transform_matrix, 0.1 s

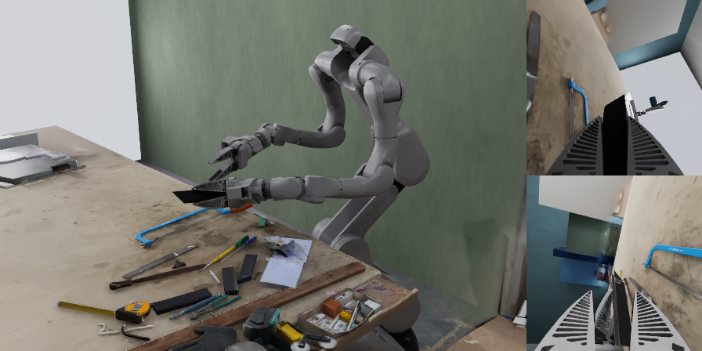R 534 13 202, 84 51 -18, -6 -25 -97, 66. L 617 123 158, 79 -58 -20, -3 -36 93, 41. Camera 974 1751 835, -32 -88 -34, -94 34 0
right matrix: 0.542 -0.056 0.839 0.534 -0.821 -0.252 0.513 0.013 0.183 -0.966 -0.182 0.202; gripper: 0.066
left matrix: 0.616 -0.029 0.787 0.617 0.729 -0.356 -0.584 0.123 0.297 0.934 -0.199 0.158; gripper: 0.041

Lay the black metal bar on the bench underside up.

right matrix: 0.536 -0.039 0.844 0.533 -0.795 -0.360 0.488 -0.014 0.284 -0.932 -0.224 0.205; gripper: 0.067
left matrix: 0.634 -0.079 0.770 0.602 0.645 -0.495 -0.582 0.122 0.427 0.865 -0.263 0.143; gripper: 0.000
